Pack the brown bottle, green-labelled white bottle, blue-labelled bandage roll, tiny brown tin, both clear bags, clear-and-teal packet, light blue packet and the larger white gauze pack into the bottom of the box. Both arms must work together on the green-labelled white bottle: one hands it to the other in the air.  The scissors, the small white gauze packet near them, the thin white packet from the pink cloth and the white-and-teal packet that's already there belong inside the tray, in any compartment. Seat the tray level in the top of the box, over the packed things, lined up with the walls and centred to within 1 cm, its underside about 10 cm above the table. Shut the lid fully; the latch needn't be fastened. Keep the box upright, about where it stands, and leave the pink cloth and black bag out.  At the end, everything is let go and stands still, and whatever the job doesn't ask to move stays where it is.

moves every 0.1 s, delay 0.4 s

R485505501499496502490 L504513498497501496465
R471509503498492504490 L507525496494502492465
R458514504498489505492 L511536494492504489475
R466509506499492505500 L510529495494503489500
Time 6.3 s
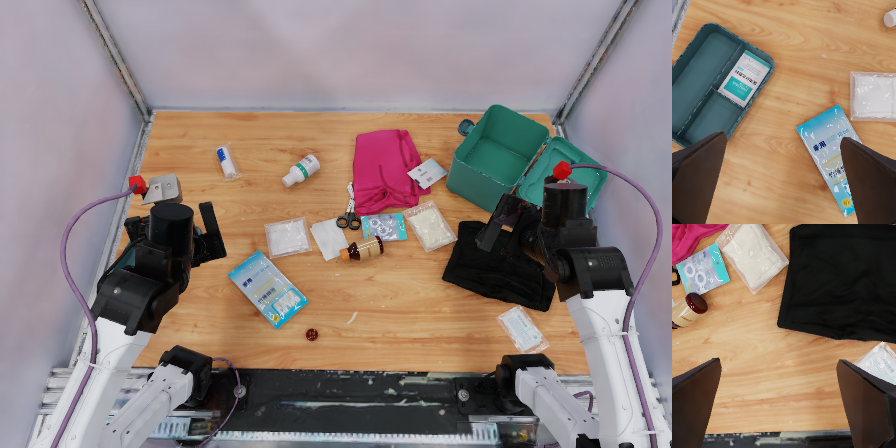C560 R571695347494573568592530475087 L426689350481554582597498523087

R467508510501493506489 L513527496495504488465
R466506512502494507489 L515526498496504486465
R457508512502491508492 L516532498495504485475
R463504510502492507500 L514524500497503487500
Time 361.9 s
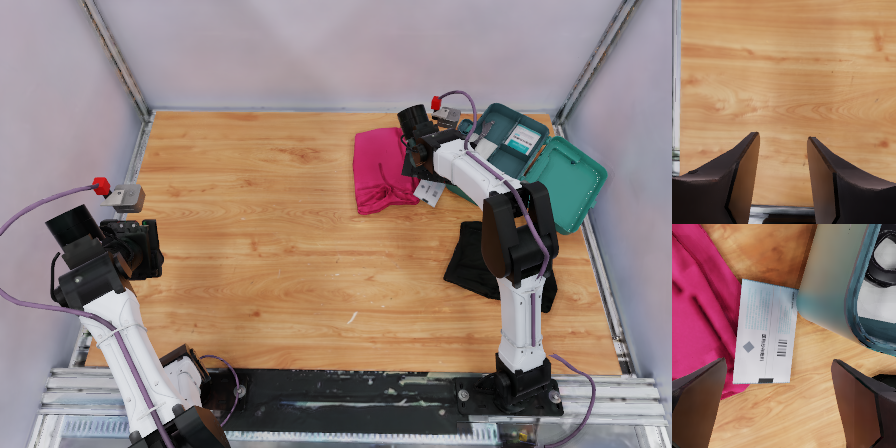C560 R554730411534577554592486463079 L407698346499571571600500501037

R498475511515506506500
R499476513514505505500
R500476515513505504500
R500475517512504504500
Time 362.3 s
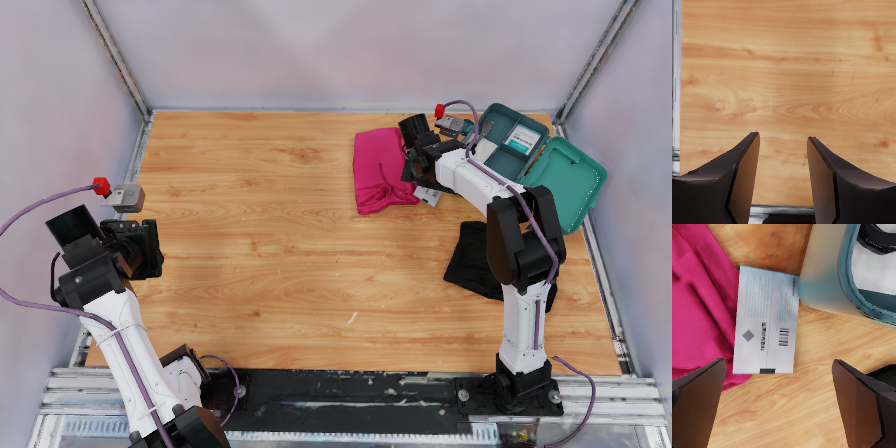C560 R553731407532576557591492460080 L407698346499571571600500501037

R501475517512504503500
R501476516511504503500
R501476516511504503500
R502476516511504503500
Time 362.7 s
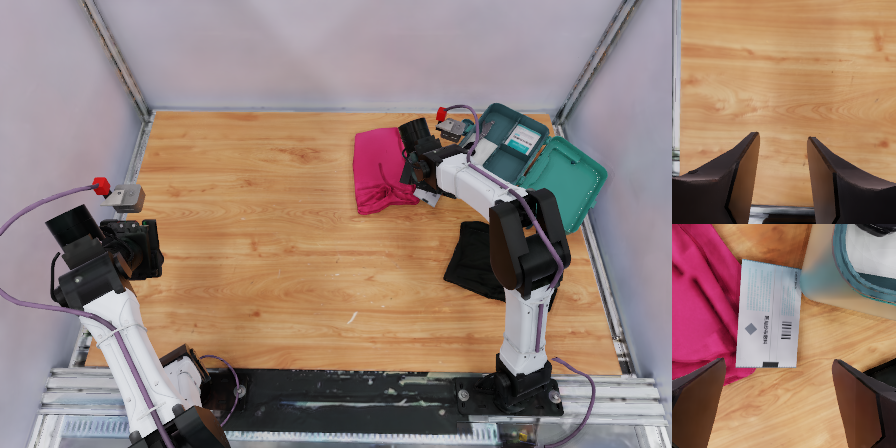C560 R553731406531575558591494459080 L407698346499571571600500501037

R502476516511504503500
R502476516511504502500
R502476516511504502500
R502476516511503502500
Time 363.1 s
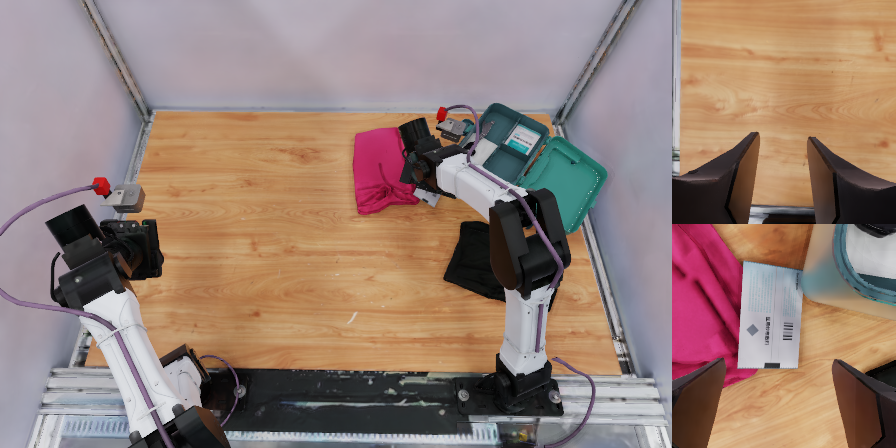C560 R553731406531575558591495458080 L407698346499571571600500501037

R502476516511503502500
R502476516511504502500
R502475516511504502500
R502475516511503502500
R502475516511503502500
R502475516511503502500
R502475515510504502500
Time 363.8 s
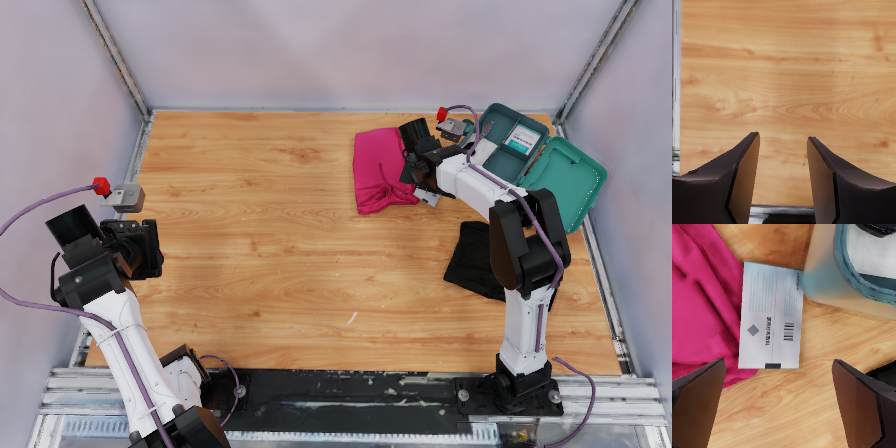C560 R552731407531575559591495458080 L407698346499571571600500501037

R502476515510504502500
R502477514510503502500
R503479514509503502500
R503480514509503501500
R503482512508503501500
R504483512507503501500
R504483511507503501500
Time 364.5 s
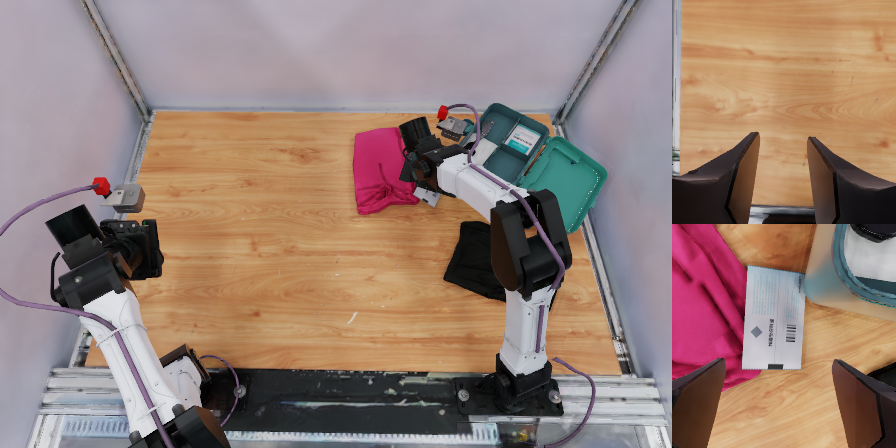C560 R552729407530574560591497458080 L407698346499571571600500501037

R504484511507503501500
R504484511507503501500
R504484511507503501500
R504484511507503501500
R504484511507503501500
R504484511507503501500
R503487509506503500500
R503490507504502500500
R503494505502502499500
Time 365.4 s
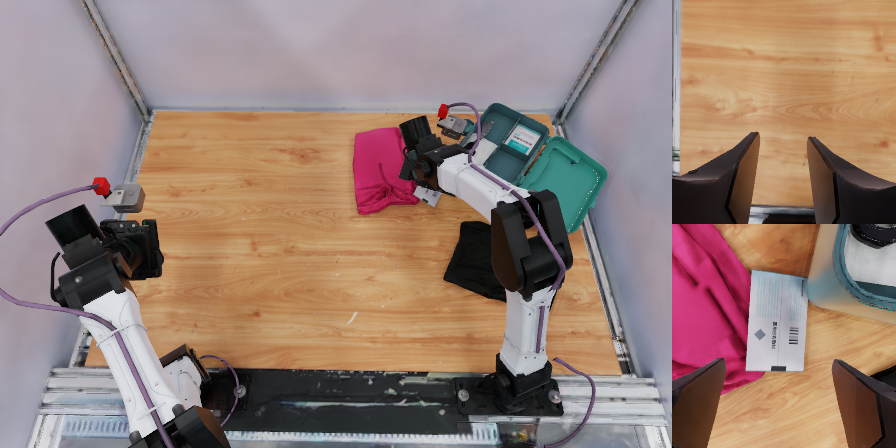C560 R552728408530573561591498458080 L407698346499571571600500501037

R504495504502502499500
R503495504502502499500
R502496502501497493491
R502497501500491487491
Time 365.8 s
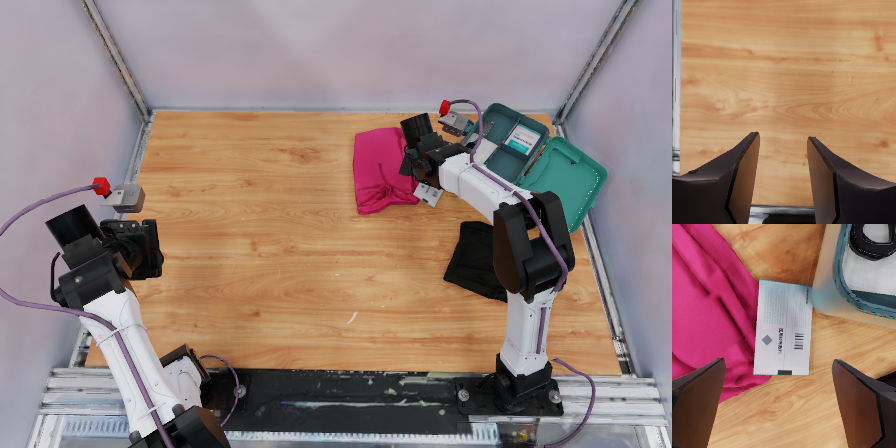C560 R551726409529571564591501458080 L407698346499571571600500501037

R502498499499487482483
R502500496498483478489
R500502495497481476483
R501501495497480475490
R501500497498480475483
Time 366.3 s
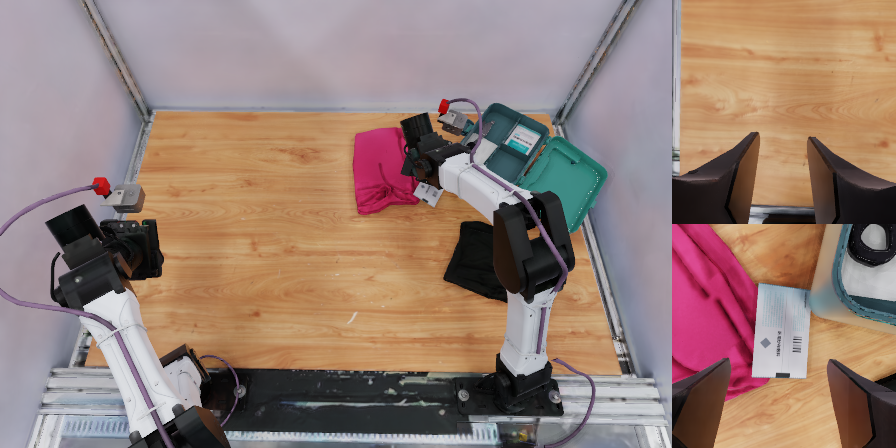C560 R552726410530570565592498460071 L407698346499571571600500501037

R502499497498480475489
R502498498499480475483
R501498498499480475490
R500498498499480475486
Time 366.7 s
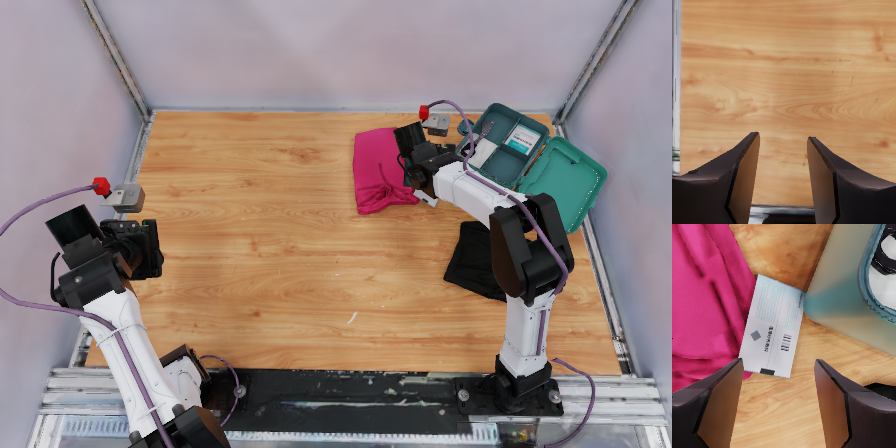C560 R551727408531567568595480477052 L407698346499571571600500501037

R500497499499480475492
R499497499499480475494
R499497499499480475500
R499497499499480475500
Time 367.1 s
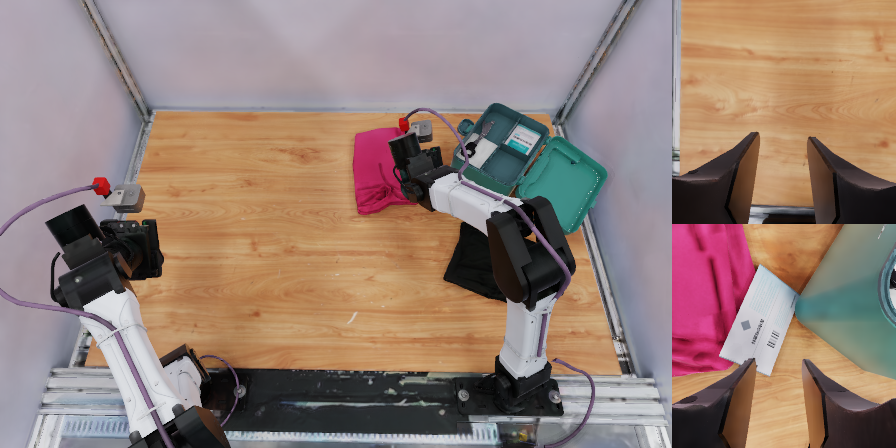C560 R551728406530563572592460496033 L407698346499571571600500501037

R498497499499480475500
R498497499499480475500
R498497499499481476500
R498497499499481476500
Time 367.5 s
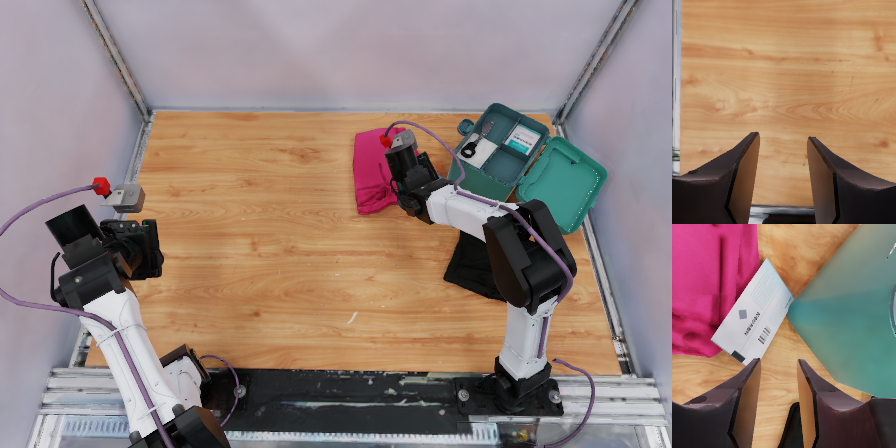C560 R551729404528559576581443515027 L407698346499571571600500501037

R497497499499480476500
R496498498499480476500
R495498498498479476500
R494503500499483482500
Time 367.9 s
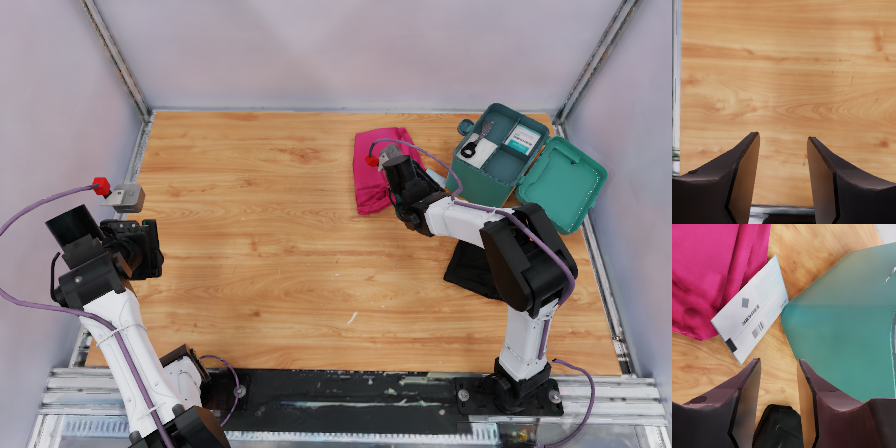C560 R550730403525556579563429531027 L407698346499571571600500501037

R494506502500487487500
R494509504500491492500
R493512503500493495500
R493515502499494496500
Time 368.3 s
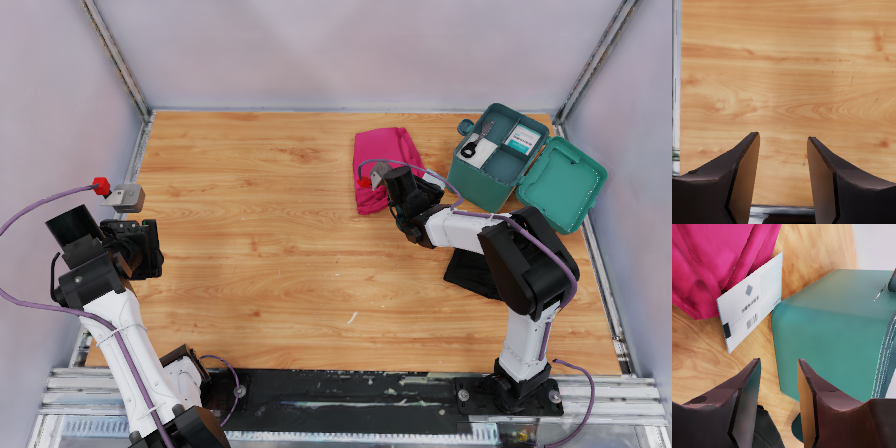C560 R551730401523553582540419542027 L407698346499571571600500501037

R494520501498494496500
R494524500497494496500
R494525500496494496500
R494524499496495496500
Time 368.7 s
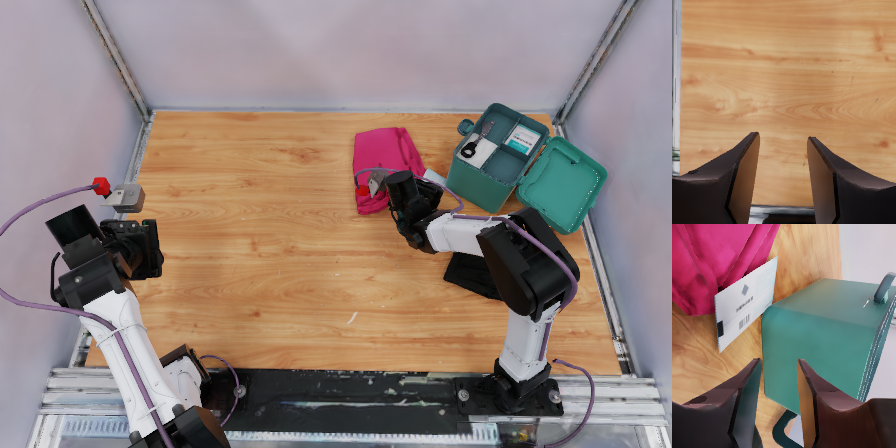C560 R551729401521550584531415542027 L407698346499571571600500501037

R495521499496496497500
R495518500496496497500
R495518499496496497500
R495519499496496497500
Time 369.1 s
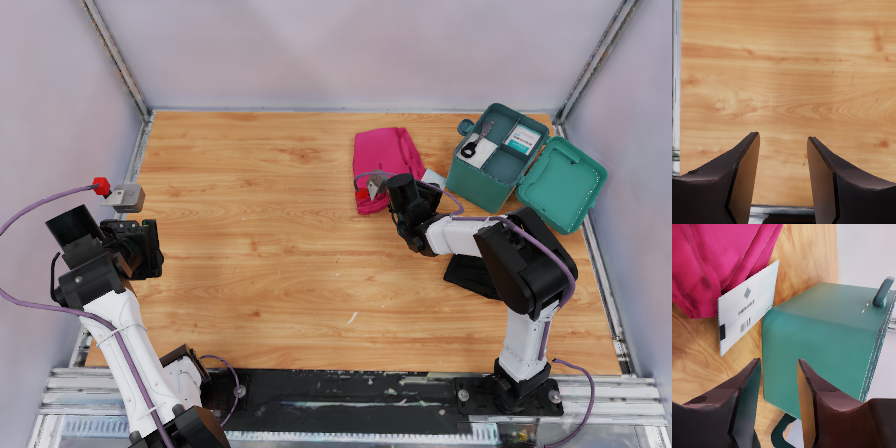C560 R550731402520549585529414543027 L407698346499571571600500501037

R495519499496497497500
R495519499496497498500
R495519499495497497500
R496519499495497497500
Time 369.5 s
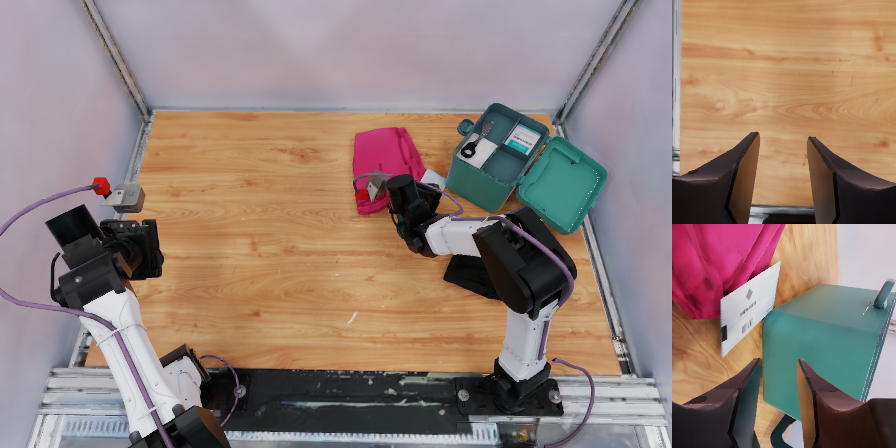C560 R550731402520549585529414542027 L407698346499571571600500501037

R496519499495497497500
R496519499495497497500
R496519499495497498500
R496519499495497497500
R496517499496497498500
R496513499497497498500
R496511499497497498500
R496511499498497498500
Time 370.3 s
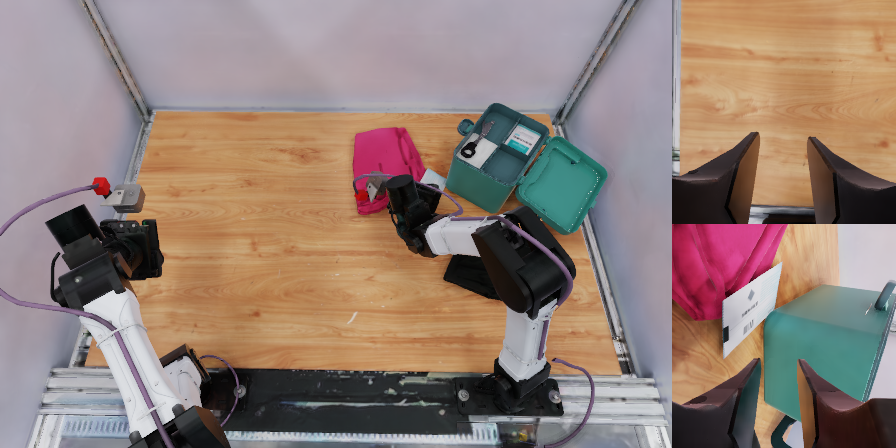C560 R550732402520549585528414543027 L407698346499571571600500501037

R496511499498498499500
R496511499498498499500
R497511499497498499500
R497511499497498499500
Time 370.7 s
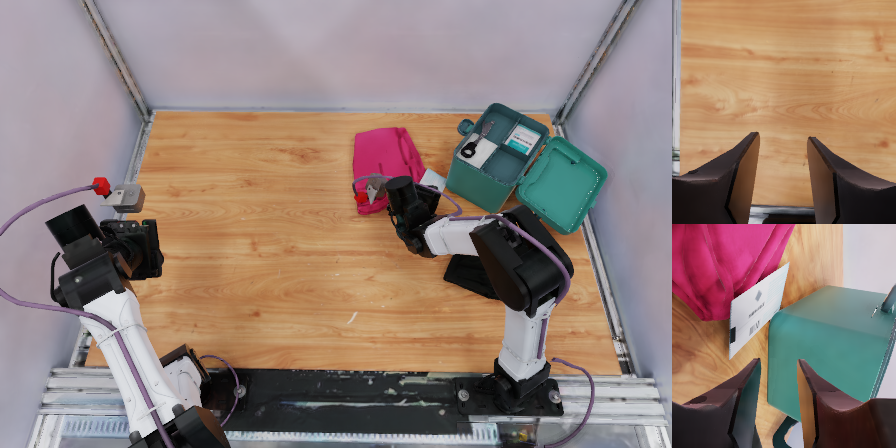C560 R550733402519550584527415544027 L407698346499571571600500501037

R497511499497498499500
R497511499498498499500
R497511499497498499500
R498510499498498499500
R498509499
R498508499
R498508499
R498508499
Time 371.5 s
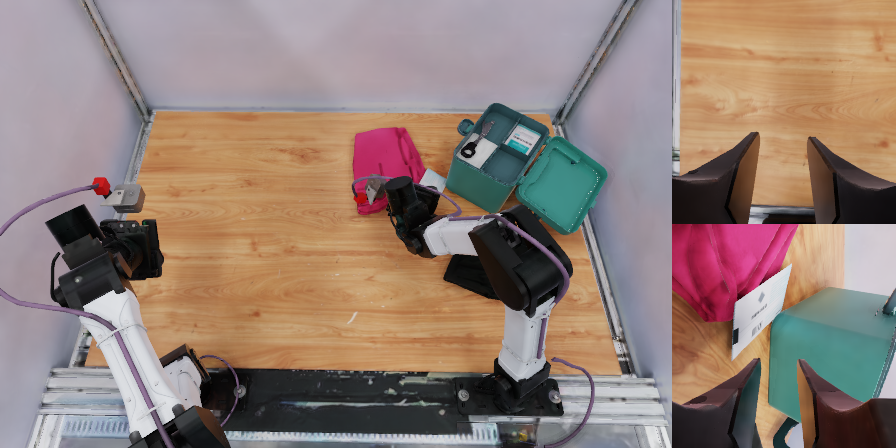C560 R550734402519550584527415545027 L407698346499571571600500501037

R498508499
R498508499
R498508499
R498508499
R498507499
R499505499
R499502500
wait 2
